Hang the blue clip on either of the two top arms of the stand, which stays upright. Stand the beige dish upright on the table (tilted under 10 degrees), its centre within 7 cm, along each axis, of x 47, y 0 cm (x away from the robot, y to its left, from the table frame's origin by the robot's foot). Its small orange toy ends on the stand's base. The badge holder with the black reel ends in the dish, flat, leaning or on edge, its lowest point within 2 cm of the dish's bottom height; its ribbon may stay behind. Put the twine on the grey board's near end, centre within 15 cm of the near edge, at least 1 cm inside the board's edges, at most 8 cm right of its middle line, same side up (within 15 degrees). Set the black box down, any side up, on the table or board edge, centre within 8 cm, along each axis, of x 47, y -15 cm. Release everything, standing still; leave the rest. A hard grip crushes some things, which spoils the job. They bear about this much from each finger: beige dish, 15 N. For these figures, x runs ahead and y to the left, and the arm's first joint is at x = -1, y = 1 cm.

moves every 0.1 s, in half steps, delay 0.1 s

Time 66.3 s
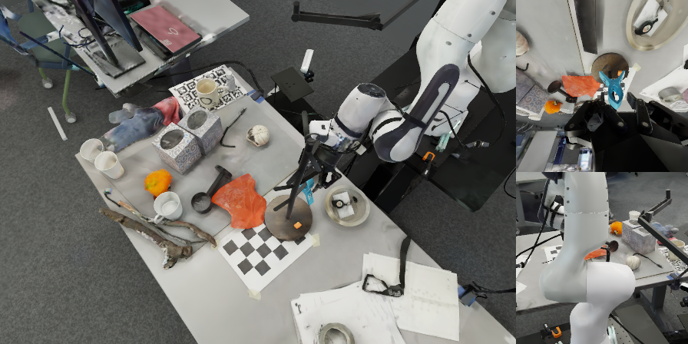C562 R540729368462587468564499423055e639603430

hold
hold
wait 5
R502498501500500500460
R502498501500500500460
R502498501500500500460
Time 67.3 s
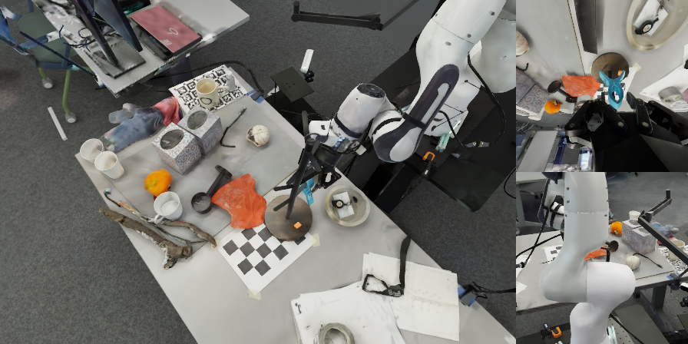C562 R540729368462587468564500423048e638603429

R502498501500500500460
R502498501500500500467
R502498501500500500468
R502498501500500500468
hold
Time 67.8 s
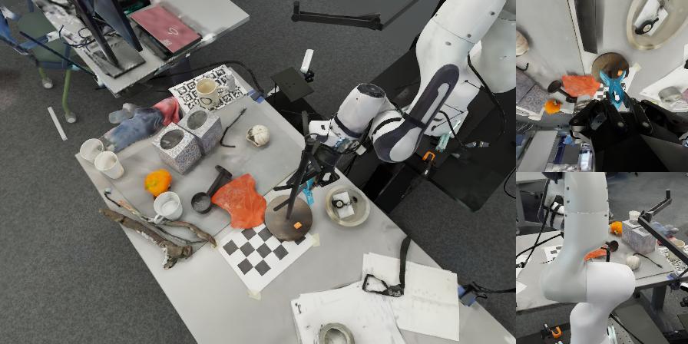C562 R540729368462587468564500423033e639603430

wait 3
R505490504
R508480507
R521474517503500497490
R533472525505500493490
R546468537508500490490
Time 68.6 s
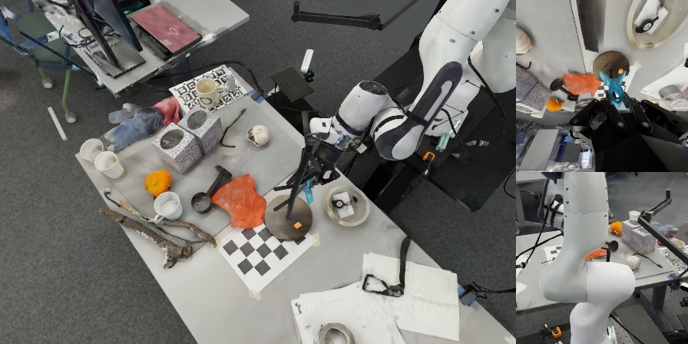C562 R540726369461587469564501423033e642602431

R553464546509500488490
R545464545509496486490
R536468541509492486490
R515458544515484484490
R498450551519478479490
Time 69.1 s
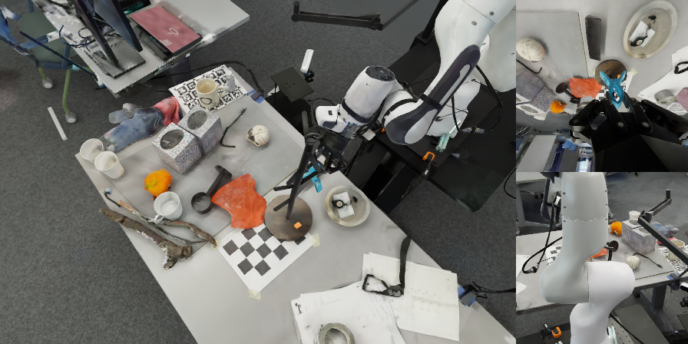C562 R546719376468591473566501425033e651597436

R482432559524470477490
R464414566527466474490
R458408559524464477490
R458412548521468478490
R463424531515466484490
